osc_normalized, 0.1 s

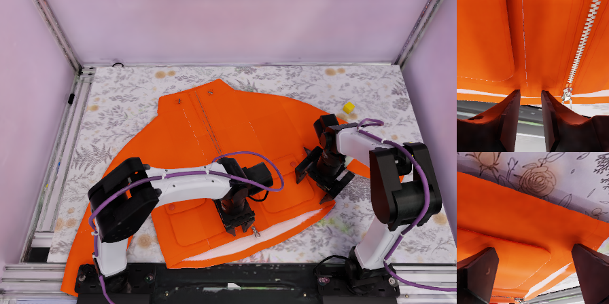R 252 -219 22, -1 4 -100, -69 -72 -2, 81. L 130 -6 41, 1 0 -100, 38 -93 1, 23. Camera -173 0 971, 50 2 -86, 1 -100 -2

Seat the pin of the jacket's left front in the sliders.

[0.000, 0.000, 0.000, 0.000, 0.000, 0.000, -0.87, -0.024, -0.030, -0.011, 0.056, -0.111, -0.005, 0.33]
